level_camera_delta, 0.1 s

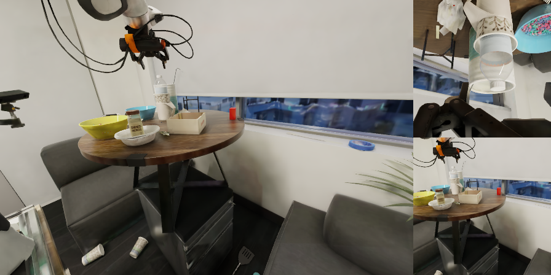R -234 -74 712, -8 71 70, -99 0 -10, 88. Camera 190, -2 36 93, 100 5 0

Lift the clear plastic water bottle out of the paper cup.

R499503510500500500469
